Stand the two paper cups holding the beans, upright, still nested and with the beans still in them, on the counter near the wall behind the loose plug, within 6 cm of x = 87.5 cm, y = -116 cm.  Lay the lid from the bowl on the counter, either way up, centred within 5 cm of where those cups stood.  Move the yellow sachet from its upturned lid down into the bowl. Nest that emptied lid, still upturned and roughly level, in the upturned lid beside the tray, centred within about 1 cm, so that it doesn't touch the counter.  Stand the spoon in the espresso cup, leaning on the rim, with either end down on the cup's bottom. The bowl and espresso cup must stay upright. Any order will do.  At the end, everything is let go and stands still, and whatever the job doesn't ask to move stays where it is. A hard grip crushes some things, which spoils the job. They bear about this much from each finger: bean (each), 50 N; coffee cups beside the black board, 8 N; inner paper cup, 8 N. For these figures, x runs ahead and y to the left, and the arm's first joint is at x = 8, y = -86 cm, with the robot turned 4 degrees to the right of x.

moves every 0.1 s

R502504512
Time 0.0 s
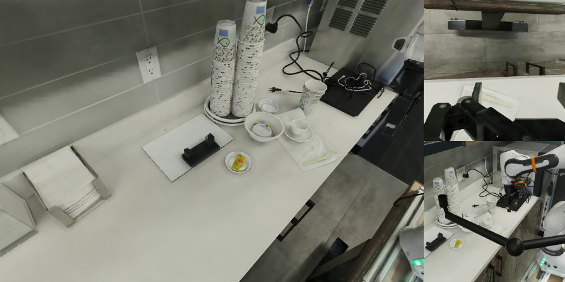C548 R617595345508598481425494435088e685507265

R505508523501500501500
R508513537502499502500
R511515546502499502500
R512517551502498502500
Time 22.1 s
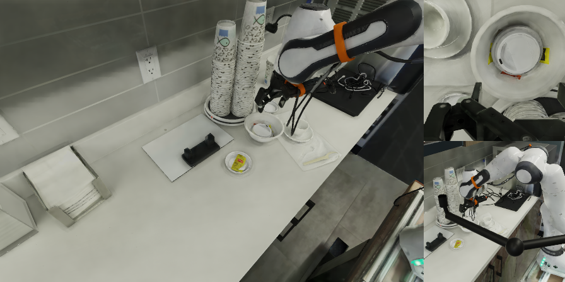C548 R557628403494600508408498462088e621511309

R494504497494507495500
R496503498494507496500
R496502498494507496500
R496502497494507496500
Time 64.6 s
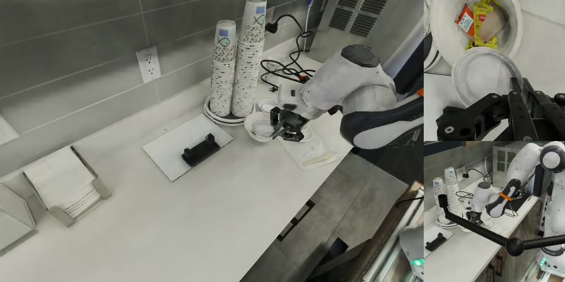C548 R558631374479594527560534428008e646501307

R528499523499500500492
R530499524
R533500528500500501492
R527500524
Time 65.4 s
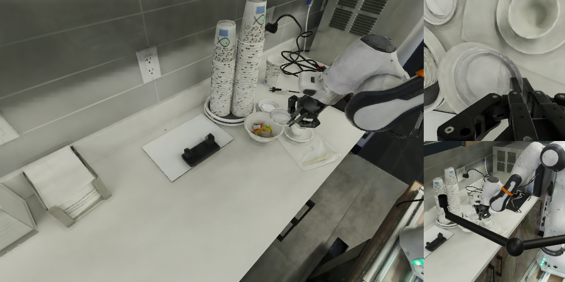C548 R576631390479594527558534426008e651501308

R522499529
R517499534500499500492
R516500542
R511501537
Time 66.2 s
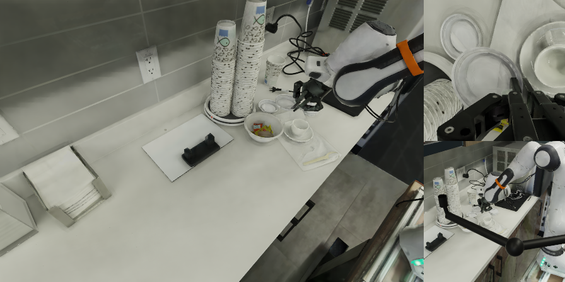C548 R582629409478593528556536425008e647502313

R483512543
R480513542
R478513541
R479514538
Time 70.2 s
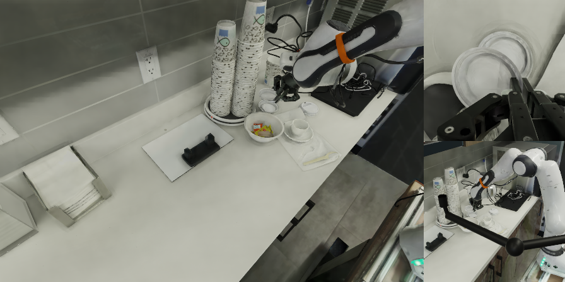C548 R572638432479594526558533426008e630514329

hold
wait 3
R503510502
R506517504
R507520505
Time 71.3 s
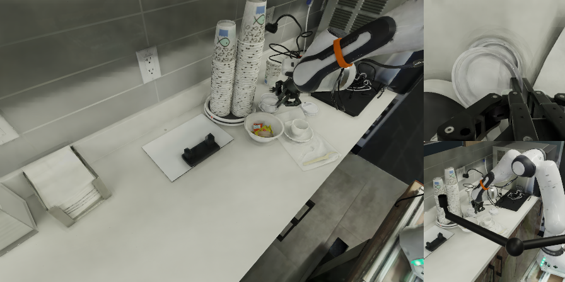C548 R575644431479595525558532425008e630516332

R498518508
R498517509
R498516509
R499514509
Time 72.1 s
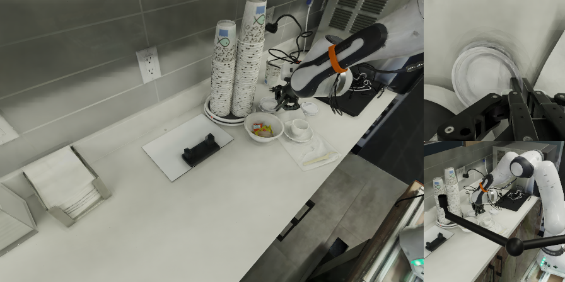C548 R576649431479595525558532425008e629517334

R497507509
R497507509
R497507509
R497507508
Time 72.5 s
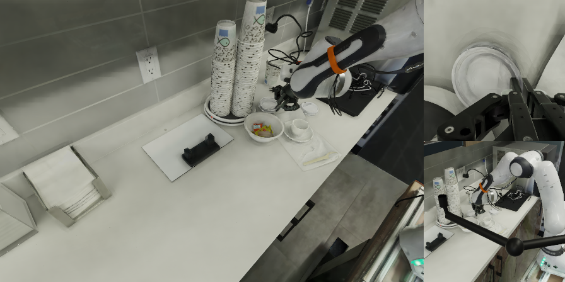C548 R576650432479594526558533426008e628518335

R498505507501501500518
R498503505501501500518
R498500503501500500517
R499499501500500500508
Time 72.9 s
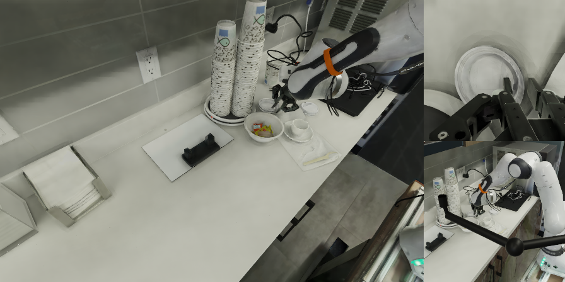C548 R575651433479594527558534426026e627520336

R500498499
R500498498
R501499498
R501499498
R501499498
R501499498
R501499498
R501499498
R501499498
R501499498
R501499498
R501499498
R501499498
R501499498
R501499498
R501499499
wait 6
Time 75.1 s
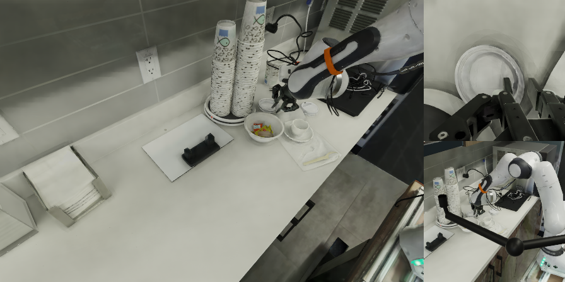C548 R575651433479594526558534426026e627519336

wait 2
R502489497
R505479494
R508464490
R510452485
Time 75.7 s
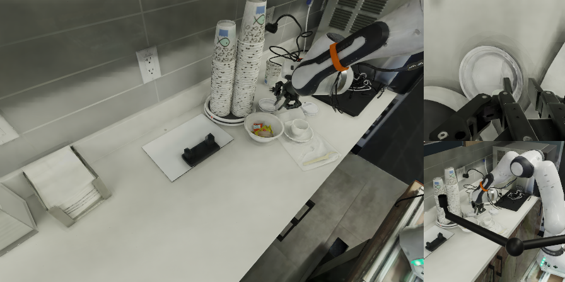C548 R577645433479594527558534426026e630516333

R511455473500502497500
R512462462499504495500
R512470453499506493500
R507482462499504495500
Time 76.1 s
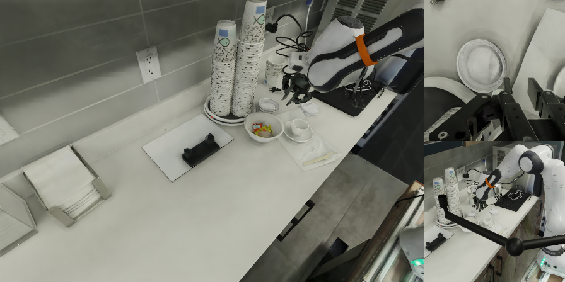C548 R580634424485595527557530424026e636508323

R507488461499505495500
R509491460499506493500
R511492456499507491500
R507492463499506493500
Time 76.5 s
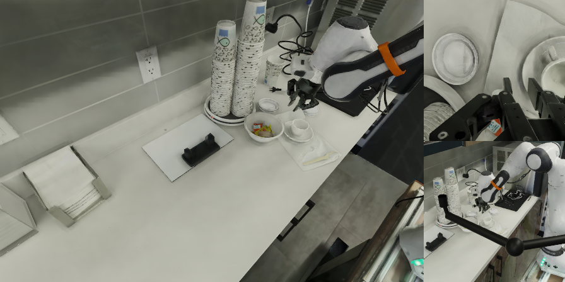C548 R584632412495597525555524420026e641504316

R506490462499506494500
R508489461499507493500
R510488457500508492500
R506489465500506494500
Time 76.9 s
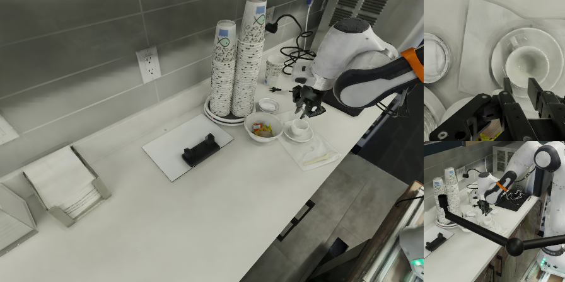C548 R587631400506597523551517416026e647502311

R506491464500506494506
R506494462500507492506
R507496457500508490506
R503496465501506492500
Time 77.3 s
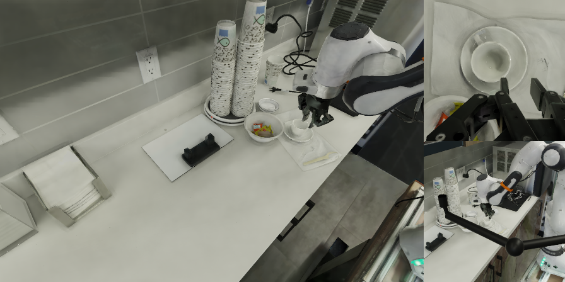C548 R591630387517597520546511412032e652500308

R502500466501507492500
R503504467500508491500
R504506468500508490500
R502506471500507491500
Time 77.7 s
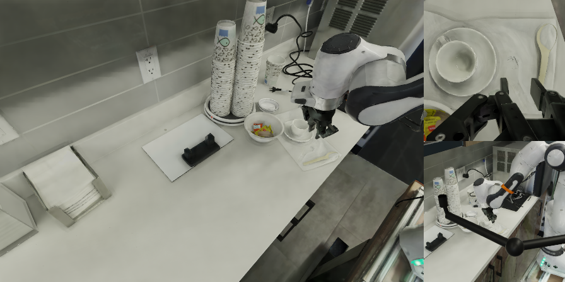C548 R594632376528595517540505408032e652500306

R498504482501505494500
R497504486501504495500
R496505489501504496500
R495506489501504496500
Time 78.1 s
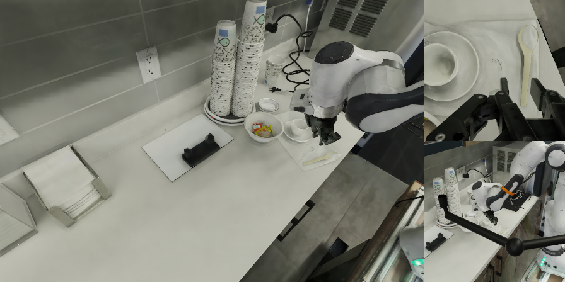C548 R596633371534593515536502407032e652500305

R494507490500503496500
R493507491500503497500
R492507492500503497500
R492507492500503497500
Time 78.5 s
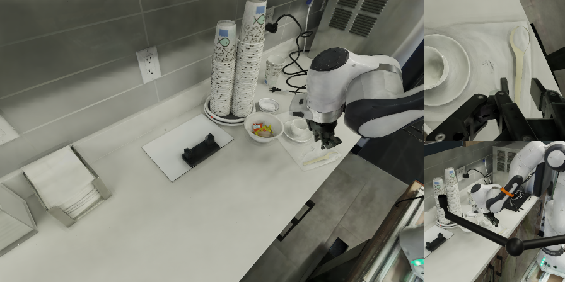C548 R597634368538591515534501406032e650500305

R491507491500503497500
R490506493500503498500
R490504495
R489503498
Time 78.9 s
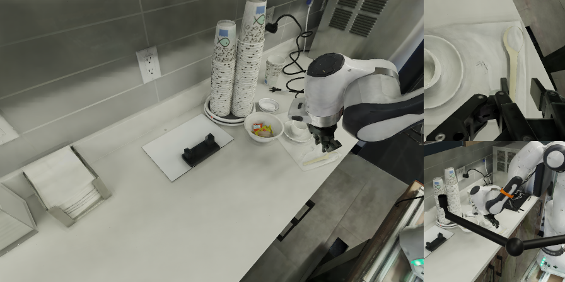C548 R598635366540591514533500405032e649500305

R489502499
R489502500
R489502500
R489501501
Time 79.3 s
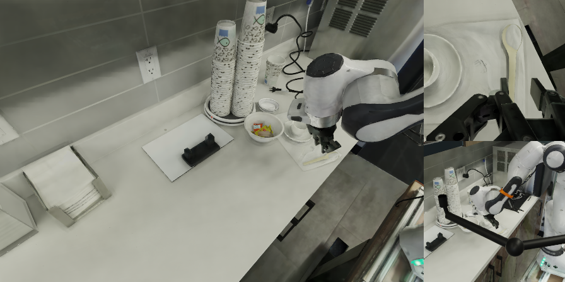C548 R597636365540591513532500405032e648501305

R491501502
R495501502
R498501502
hold
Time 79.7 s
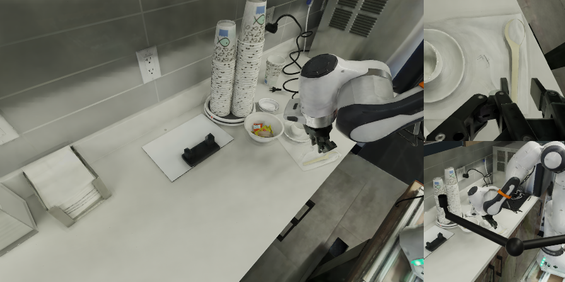C548 R595636366540591513531500405032e646501306

hold
R501499500
R502499499
R502499499
R501499499
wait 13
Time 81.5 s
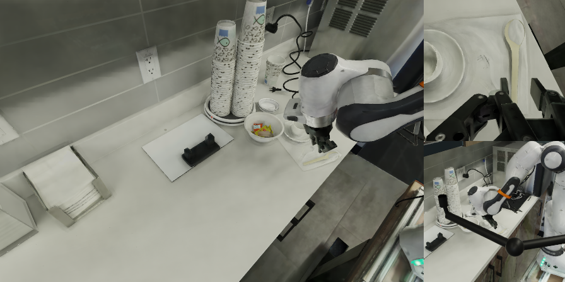C548 R595636366540591513531500405032e646501306

hold
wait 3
R504508501
R508516502
R512527503500501500500
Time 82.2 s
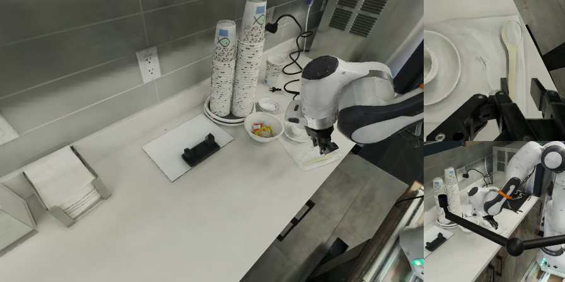C548 R596637364541590513531499405032e646501306

R513534506
R513536509
R510531511
R508527512
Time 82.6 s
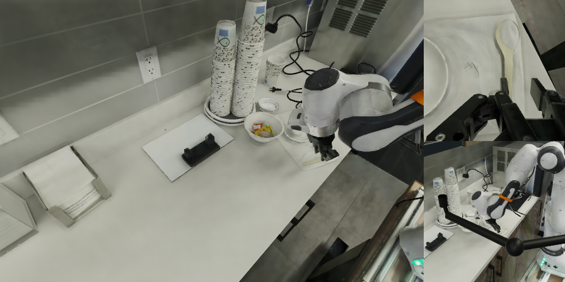C548 R600645364541591510529498404032e643502308

R506523512
R505520512
R504518512
R504516512
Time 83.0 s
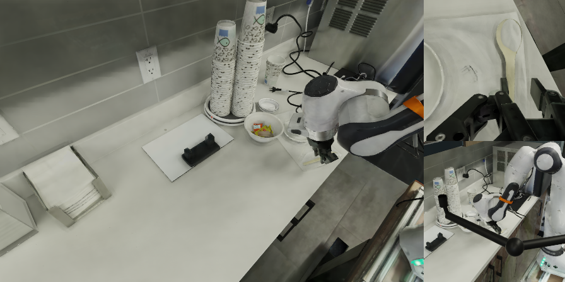C548 R602650364541591510529498404032e641503309

R504516512
R503513511
R504512510
R505512508
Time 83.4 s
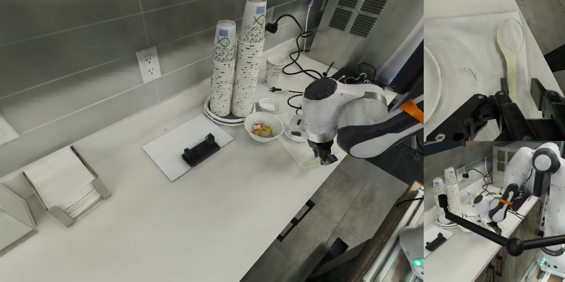C548 R603652365541591511529498404032e639503310

R504510508
R503509508
R501508509
R501507510
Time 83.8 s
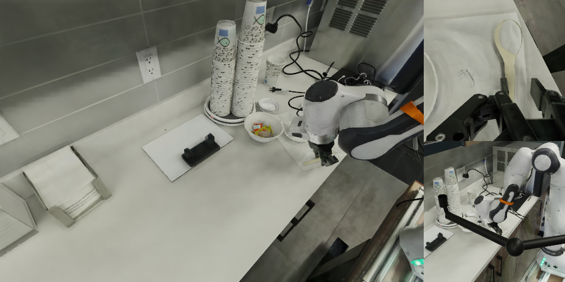C548 R603652364541591511529498404032e639503310

R501507510
R501506508
R500504506
R499502503
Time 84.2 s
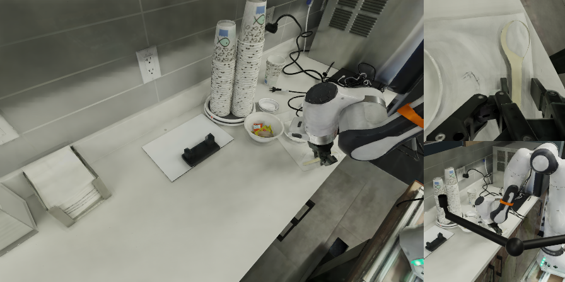C548 R604654366541591512530500405032e638504311

R498500502
R498499502
R498498502
R499498501
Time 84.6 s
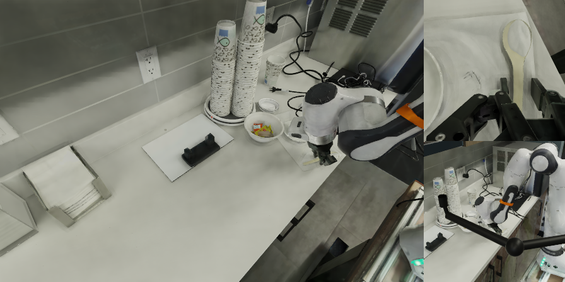C548 R604654367540591513530500405032e637504311

R500499501
hold
hold
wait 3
R501500500500501500468
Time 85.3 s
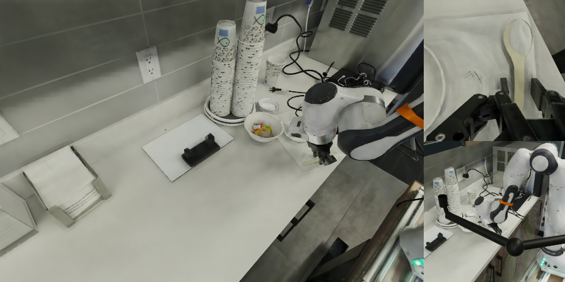C548 R604654367540591513530500405031e637504311

R501500500500501500468
R501500500500501500470
R500500499500501500480
R500500499500501500490
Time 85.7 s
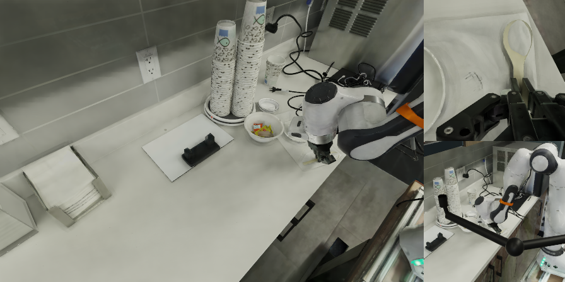C548 R604654367540591513530500405010e638504311

R500500499500500500490
R500500499500500500490
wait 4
R500488499
R500477499
R496458502498500503490
R492442505497500508490
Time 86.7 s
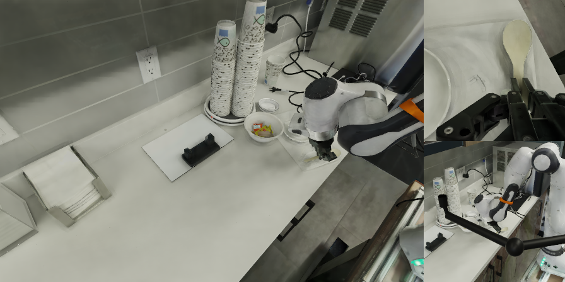C548 R604649368541590513529501404010e641503310

R486441509495499515490
R483446512492499521490
R484455515490498525490
R484463516490498526490
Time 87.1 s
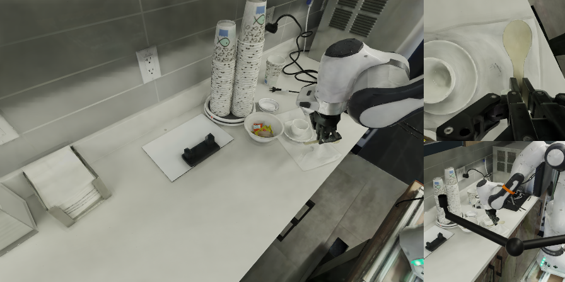C548 R599635373524597507528500404010e654500306

R482470518491498527490
R480474519491498527490
R479478520492497527490
R479480522493497527490
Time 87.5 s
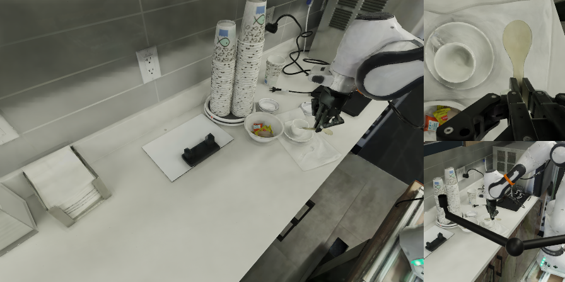C548 R594628380499600498527498404010e662500305

R480483524493497527490
R480485524493498528490
R479486525494498527490
R480489527495498526490
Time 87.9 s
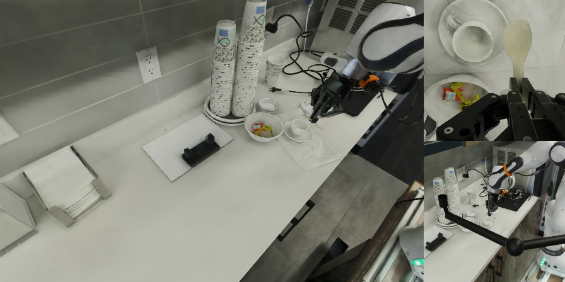C548 R590623386472595489527497404010e663500307

R484493522498497518490
R485495520498497516490
R485496518497497515490
R485495517497497515490
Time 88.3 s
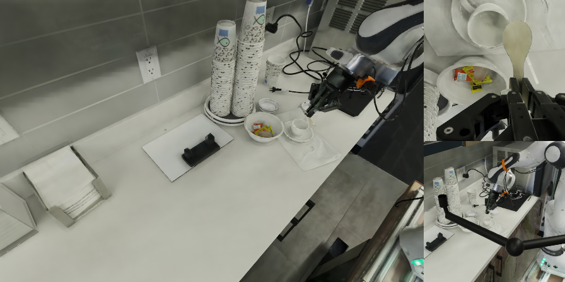C548 R587622391456588485528498404010e660500310

R489496516499498511490
R490497515500498509490
R489496513499498509490
R490496512499498509490
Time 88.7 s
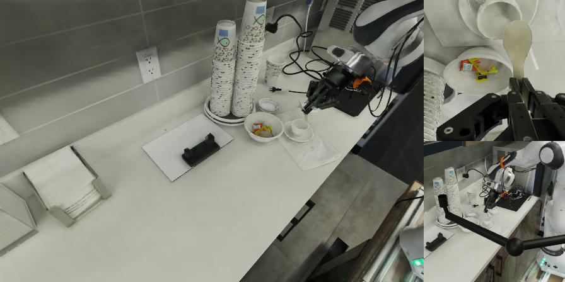C548 R585621394448584483528498404010e656501312

R491496514499498509490
R492497514500498509490
R493497513500498508490
R496498511501498506490
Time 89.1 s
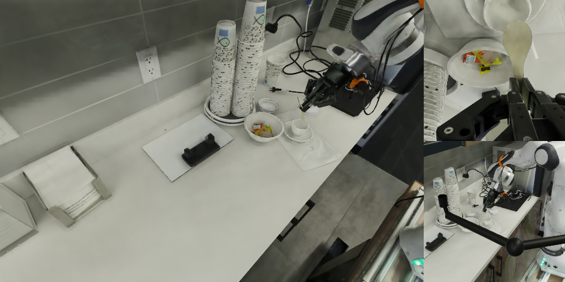C548 R583620396442579481529498404010e652502314

R497499509501499504490
R498498507502499503490
R498498506502499503490
R498497506502499503490
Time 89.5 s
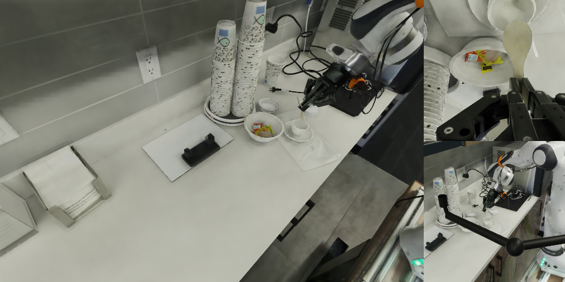C548 R583620397441579481529498404010e650502314

R499498505
R500499503
hold
hold
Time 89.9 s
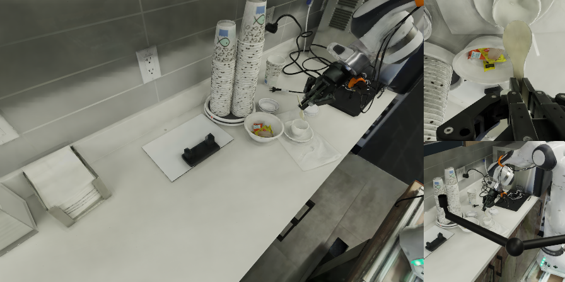C548 R583620398440578481530500405010e650502315

hold
hold
R499508500
R498516499500500499490
R498526499501500497490
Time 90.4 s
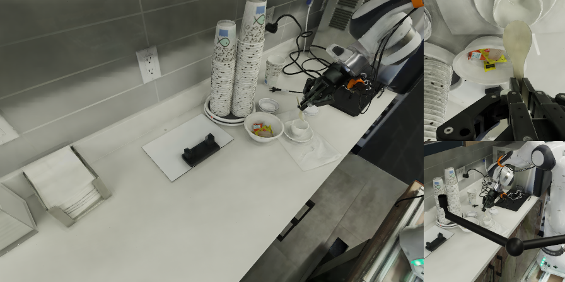C548 R583621398440578481530500404010e648503315

R499532498501500495490
R498532499501500495490
R498528500502500495490
R499524502503500494490
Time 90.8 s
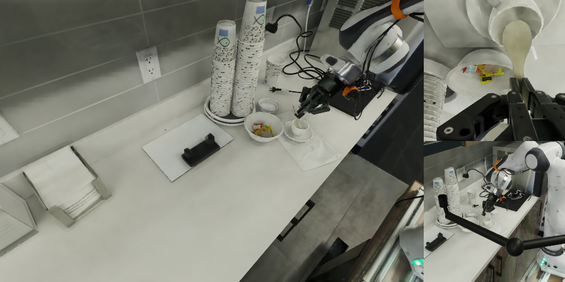C548 R582629397443580480531498405010e642505317

R500519504504501494490
R499515504504501494490
R499513504503501495490
R499512503503501495490
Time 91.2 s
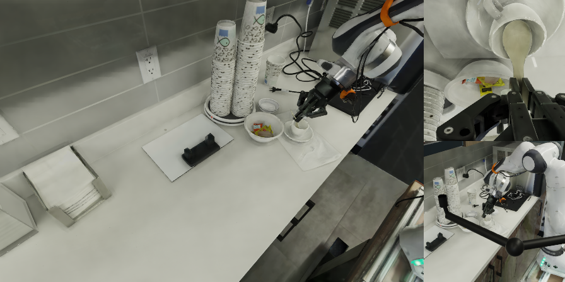C548 R582634397446582481531499405010e639506318

R499512503503501495490
R498510503503501496490
R498509502503502497490
R498506502502502497490
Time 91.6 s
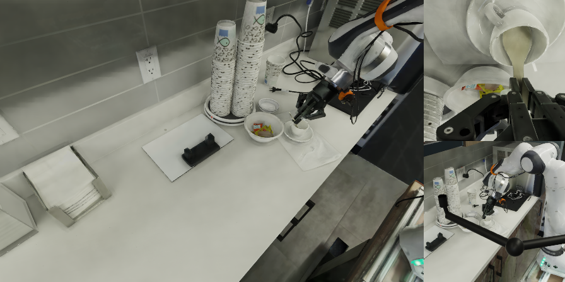C548 R582636397448584482531499405010e637507318

R498504502502502498490
R498502502502501498490
R498502502
R498502502
R498502502
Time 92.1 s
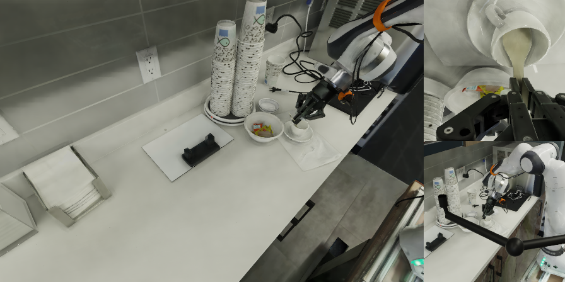C548 R582637398449584483531499405010e636507319

R499502501
hold
hold
hold
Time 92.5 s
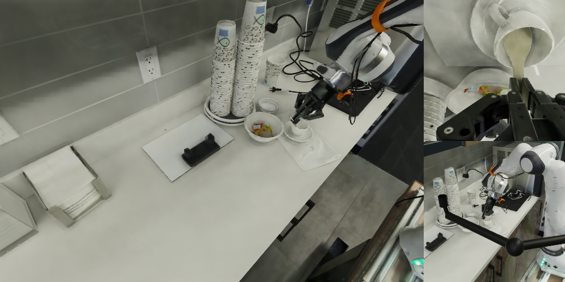C548 R582637398450585484531500405010e636507318

R501500498
R501500498
R501500498
R501500498
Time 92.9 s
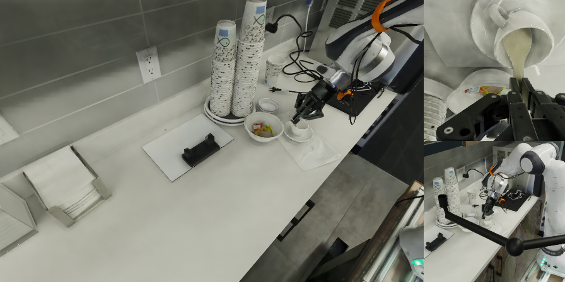C548 R582637398450585484530500405010e636507318

R501500498
R501500498
R501500498
R501500498
R501500498
R501500498
R501500498
R501500498
R501500498
R501500498
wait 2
R500499500500500500530
